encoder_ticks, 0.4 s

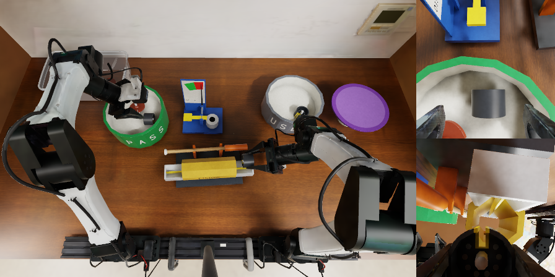R joints -5 97 50 -51 -58 73, 254 -126 113, 0 86 -52, -99 -7 -12, 44. L joints 9 122 108 -78 34 101, 416 224 156, 6 -57 -82, -100 0 -7, 62. Camera 43 1 785, 39 1 -92, 1 -100 0
1991,3147,2617,1465,1387,2882,44,2155,3434,3276,1163,2436,3194,62

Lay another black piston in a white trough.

1998,3170,2599,1466,1377,2905,33,2155,3434,3276,1163,2436,3194,62
